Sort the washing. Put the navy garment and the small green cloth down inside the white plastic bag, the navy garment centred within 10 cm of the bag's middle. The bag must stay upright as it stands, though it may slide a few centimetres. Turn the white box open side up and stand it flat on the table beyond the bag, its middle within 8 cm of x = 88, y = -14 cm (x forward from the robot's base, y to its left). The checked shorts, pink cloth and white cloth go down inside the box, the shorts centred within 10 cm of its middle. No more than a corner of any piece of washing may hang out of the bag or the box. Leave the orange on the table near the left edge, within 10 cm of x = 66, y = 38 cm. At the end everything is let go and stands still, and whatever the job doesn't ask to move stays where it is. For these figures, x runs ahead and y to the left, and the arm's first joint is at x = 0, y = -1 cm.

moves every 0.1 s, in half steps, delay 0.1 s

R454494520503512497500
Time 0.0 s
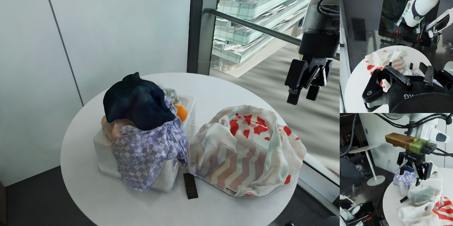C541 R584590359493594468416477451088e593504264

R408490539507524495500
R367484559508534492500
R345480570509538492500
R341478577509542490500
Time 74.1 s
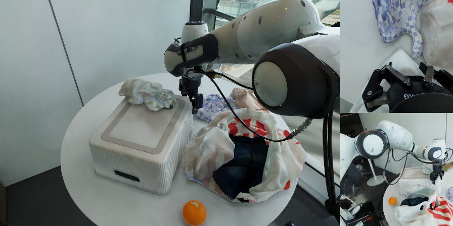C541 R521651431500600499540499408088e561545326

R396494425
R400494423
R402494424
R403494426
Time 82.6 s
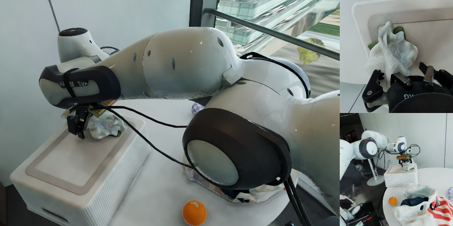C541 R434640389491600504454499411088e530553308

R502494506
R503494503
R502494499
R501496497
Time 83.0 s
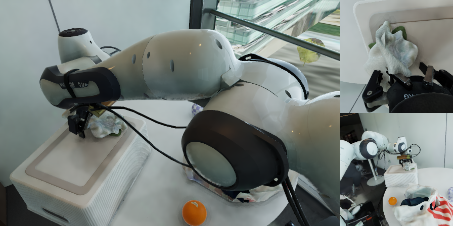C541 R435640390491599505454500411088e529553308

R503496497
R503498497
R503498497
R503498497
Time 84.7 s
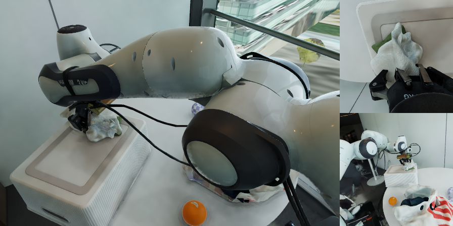C541 R434638391491599505454500411048e530553308

R502510495498500501460
R502510495
R502484495
R502460495
R513416505
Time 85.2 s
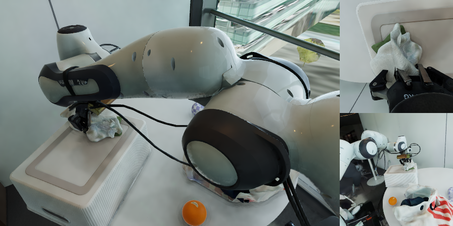C541 R435638390491599505454500411048e530552308

R520376517502500504490
R550364550505504507490
R579368579505508507490
R607408602506510508490
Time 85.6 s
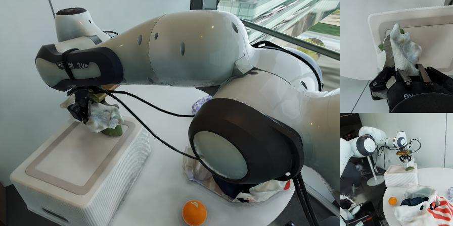C541 R438626392491599505453500412047e533548307

R624446612504510509490
R629474613505510511490
R622484613506508513490
R617484611507508517490
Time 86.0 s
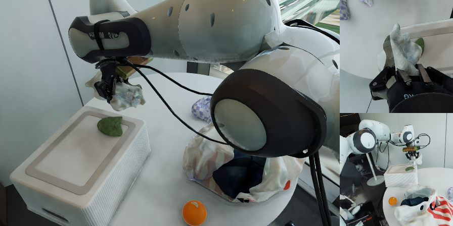C541 R458619409491599507447501415047e540542311

R613480611509508516490
R613476613509510516490
R611474613511510515490
R610476616512510517490
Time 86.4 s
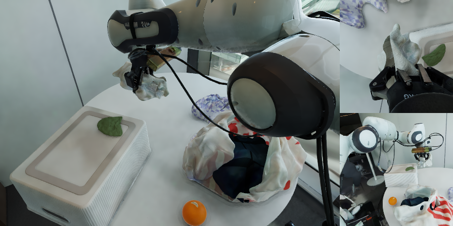C541 R477620425488599509442501418047e548541316

R609480619512510517490
R604506616512510517490
R598534617513510516490
R567580600512506512490
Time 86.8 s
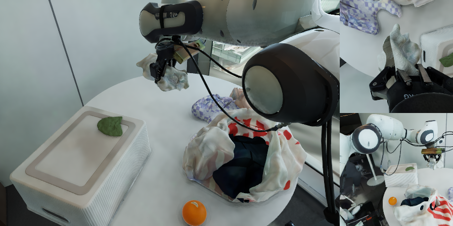C541 R497620439484598512437499422047e555542321

R542616582511502511490
R510640559510500509490
R490650543509498507490
R482650534509498507490
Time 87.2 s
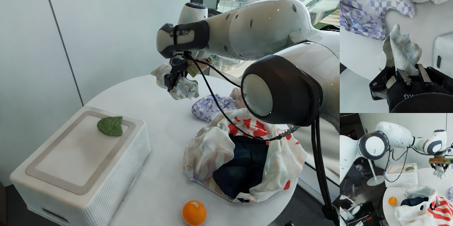C541 R507639447483598514435499424047e557550327

R481648532508498509490
R484626533508498509490
R487608536508498509490
R487576540511500511490
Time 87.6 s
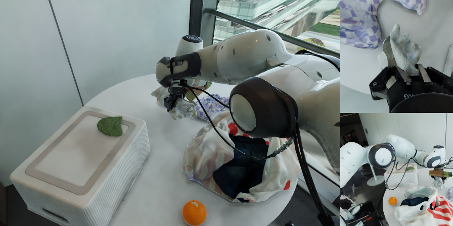C541 R506664446483598513436499423047e555561331

R484554544511500511490
R484522544511500511490
R483500542511500511490
R485486541509500511490
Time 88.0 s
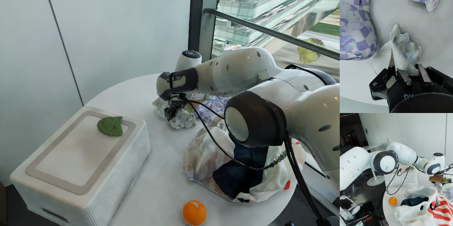C541 R506676446483598513436500423047e555569333

R486480539508500509490
R487480536508500509490
R488482533508500509490
R490486528508498508490
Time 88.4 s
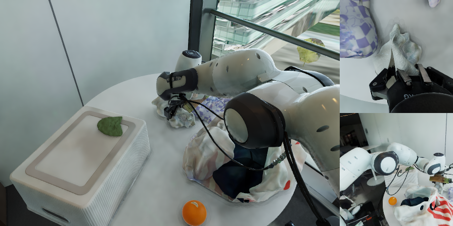C541 R505675448482597515436500424047e555570333

R493492520505498507490
R495496513
R496500506
hold
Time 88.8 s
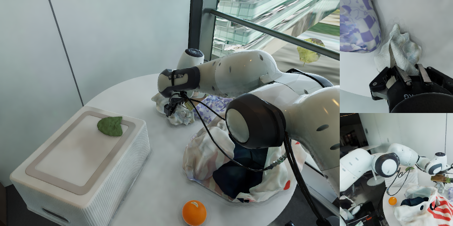C541 R505673451479596517436499423047e556571334

hold
hold
hold
hold
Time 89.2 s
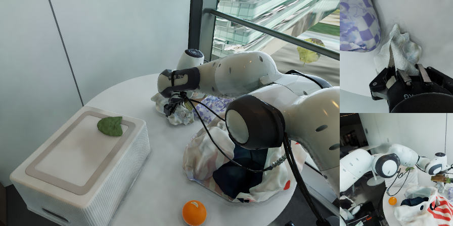C541 R504674452478596517436499423047e556572334

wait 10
R501496497499502498540
R501494497499502498540
R503494497499502498540
R504496498499502498533
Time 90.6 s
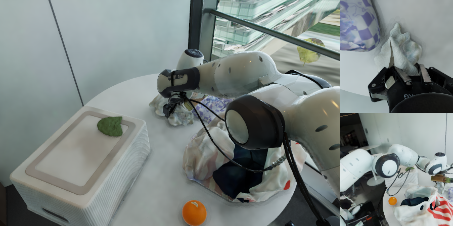C541 R504674451478596517436499423060e556572334

R506496498499502498524
R506498498499502498514
R506498498499502498505
R506498498
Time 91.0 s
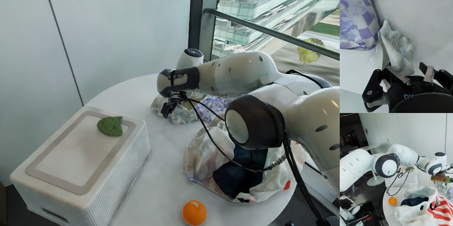C541 R504673452478596517436500423088e556572334

R505500496
R503500497
R502500495
hold
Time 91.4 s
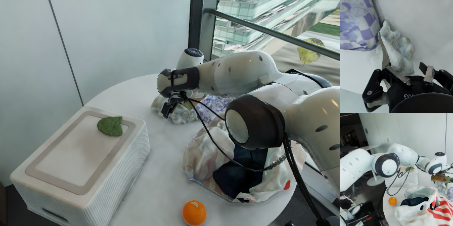C541 R504673452479596518436500423088e556572334

hold
R500448500
R500398500
R499352498
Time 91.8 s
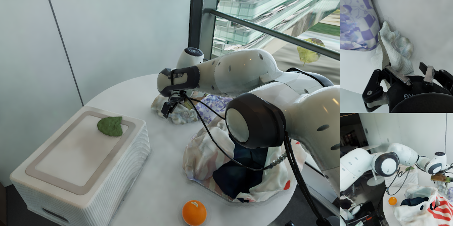C541 R504671452479596518436500424088e556569333

R501328493
R503322486
R503328481
R489344463496502495500
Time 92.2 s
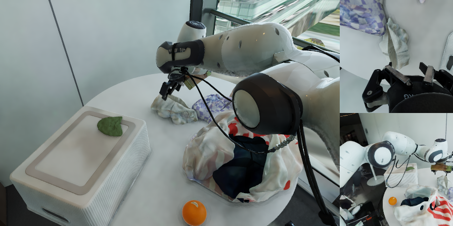C541 R503645453477596519435500424088e557557330

R472358449495506493500
R443390422490520491500
R420416399486534488500
R403448385483542486500
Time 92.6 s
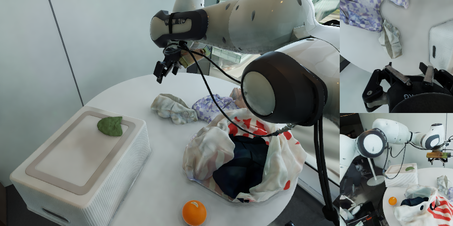C541 R497623446479596517431498428088e556545324

R396468379483544486500
R396480379483544486500
R400484382486544487500
R402482388486544487500
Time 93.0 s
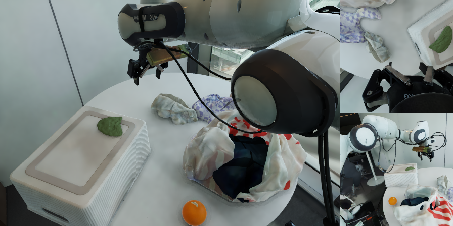C541 R479616427487598512416495446088e548540315

R402480388486544487500
R399476391488544488500
R394474395491544489500
R391474399493544494500
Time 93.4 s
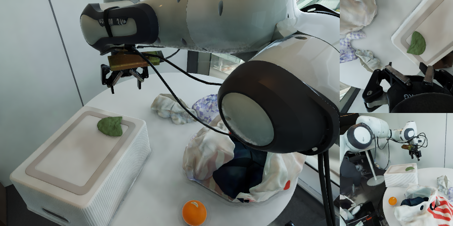C541 R463613408493600505406495467088e541538308

R388474400497544499500
R423486437500530500500
R460492472501516497500
R489498500501506497500
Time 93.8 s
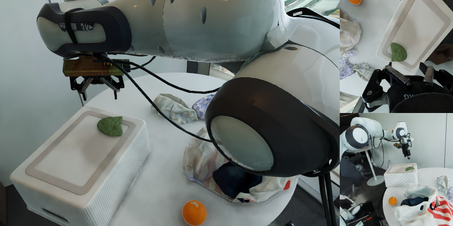C541 R447610392494600504401494486088e536538302

R504498515
R504500515
R499500509
R496500506
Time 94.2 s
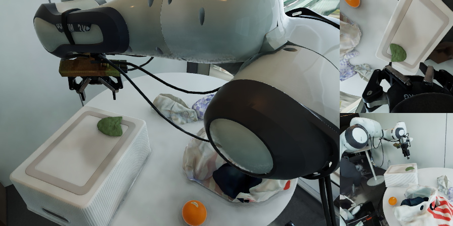C541 R447609392494600504401495489088e535538302

R494502507
R492504506
R492506506
R493506505
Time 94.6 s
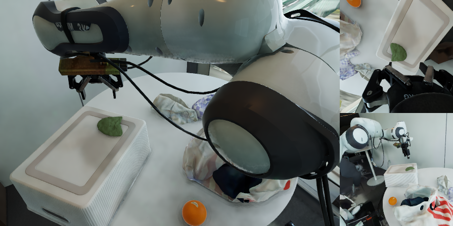C541 R447609393495600505401496489088e535539302

R496504502
hold
hold
R501496497
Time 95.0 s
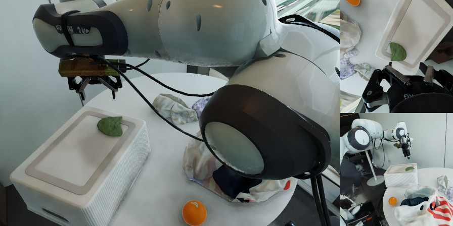C541 R447610393495600505401496488088e534540303

R501498497
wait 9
R509542492495486493500
R517584484491470489500
R518616486491468489500
R514634492494474492500
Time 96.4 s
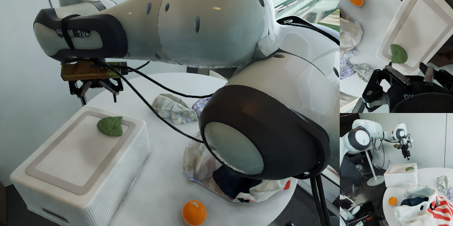C541 R448614391498600502402498482088e534541304

R507622501498484496500
R499604507503490501500
R495580509503492503500
R496562511504494505500
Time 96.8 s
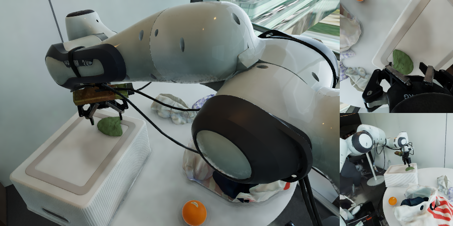C541 R450632389502600498403502476088e532545305

R494544511504494505500
R494532511504494505500
R494524511503494503500
R492520512503496503500
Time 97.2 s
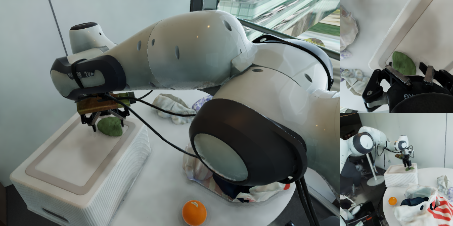C541 R450638389502600498403502475088e532546305

R492520512503496503500
R492522512504496505500
R490518513504496505500
R492516512504496505500
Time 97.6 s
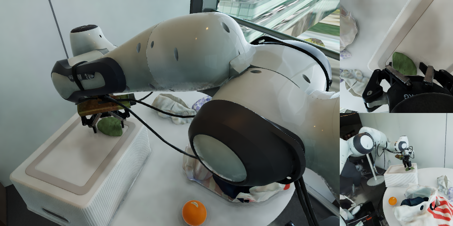C541 R450640389502600498403502475088e532546305

R492512512502496504500
R492510512502496504500
R492510512502496504500
R492510512502496504500
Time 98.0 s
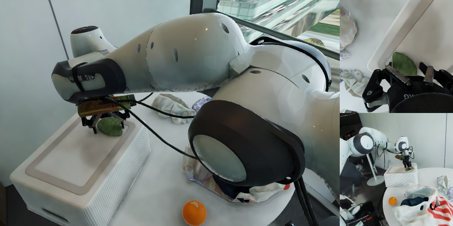C541 R450640389502600498403502475088e532547305

R492508512502496506500
R491506510
R493504505
R496500500
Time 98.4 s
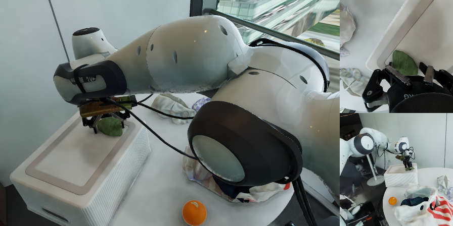C541 R450641391501600500404501473088e531547306

R497500497
R497498497
hold
R499498498500500500460
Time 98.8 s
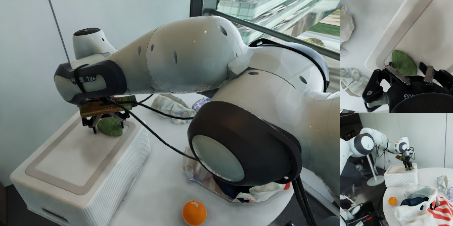C541 R449642391500600500404500473088e531547306

R500498500500500500460
R501498497499500498460
R504506494499500498460
R505512491498500496460
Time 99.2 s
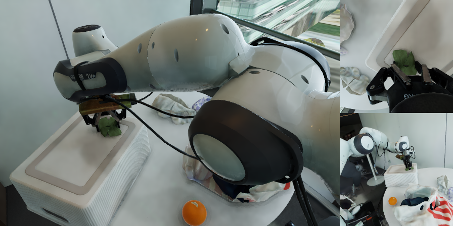C541 R449639392499600501404499473061e532547306

R505516491498500496460
R505516491498500496460
R507516491498500496460
R507516491
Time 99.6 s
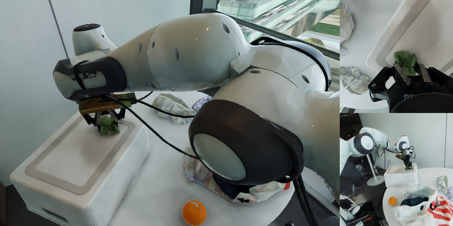C541 R449639392499600501404499473055e532547306

R507516491
R506490489
R506464489
R507416491
R509370490
R532334488
R558320488
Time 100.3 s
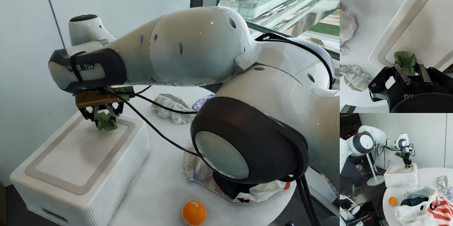C541 R448630391498600500404498472054e533544305

R608350484499492494490
R649386482499482492490
R684436473499476492490
R706472462499474492490
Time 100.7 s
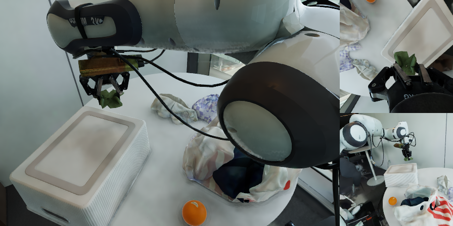C541 R457609392497600500405497468054e541533301

R711490455499474494490
R711498449500474496490
R709498445500474496490
R707496444501472497490
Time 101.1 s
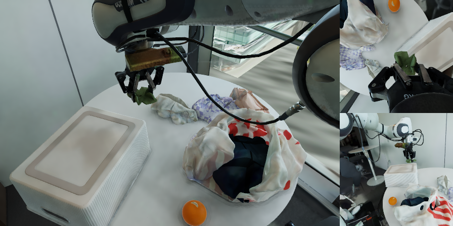C541 R484607391499600499410499456054e555519295

R705494445504472498490
R701494447504472498490
R699494447504474498490
R696496449502474499490
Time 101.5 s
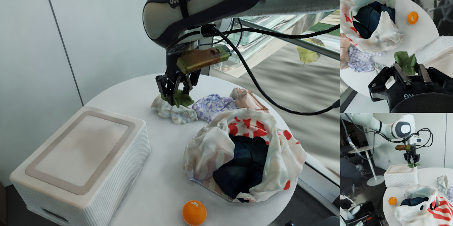C541 R512607387500600499417499445054e569510286

R692496451503472501490
R689496454503472501490
R687502455504472500490
R683508454504472500490
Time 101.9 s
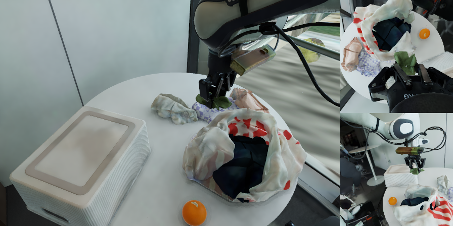C541 R540606383500600498425499434053e582505277

R665544458504474500490
R646576459503476501490
R603622467502482499490
R564652472502488499490
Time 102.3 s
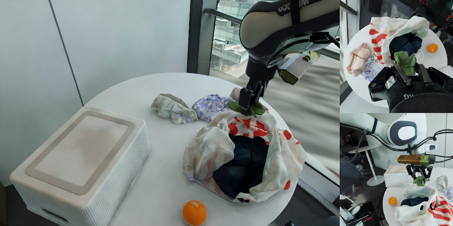C541 R564613380499600499433499426053e590504272

R531670480501494497490
R512680488
R506668493
R508652499
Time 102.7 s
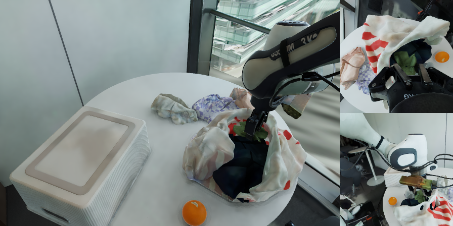C541 R569636377499600500435499424053e586506279

R505618502
R501592502
R499554503
R499526503
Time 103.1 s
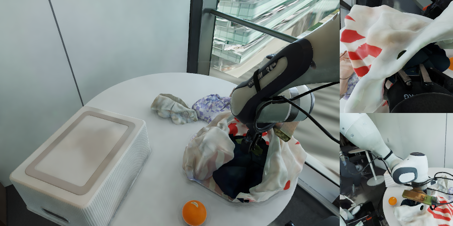C541 R570655377500600499435500424053e577510291

R501508502
hold
hold
hold
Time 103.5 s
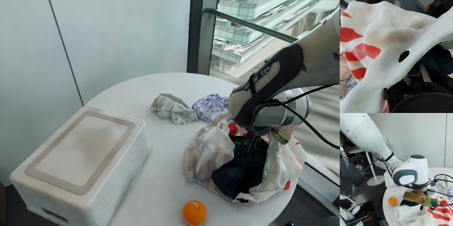C541 R570657377500600499436500423053e575511293

R500498500500500500535
R499496498500500500535
R499496498500500500535
R499496498500500500527
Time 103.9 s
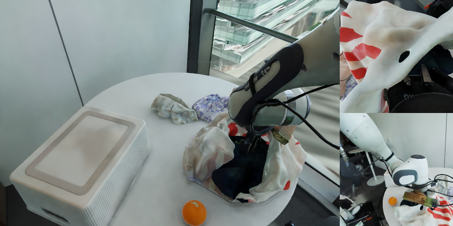C541 R570657377500600499436500423066e575511293

R502496499500500500518
R502496499500500500508
R502496499
R502496499
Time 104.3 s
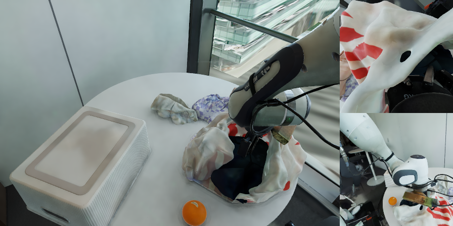C541 R570657377500600499436500423088e575511293

R502496499
R502496499
R500496500
R499496498
R499496498
R499496498
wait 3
R501500497
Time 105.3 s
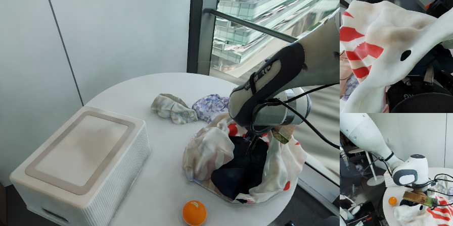C541 R570656377500600500436500423088e576511292

R500500496
R500500496
R500500496
R500500496
R500500496
hold
R501446497
R501394497
R500344500
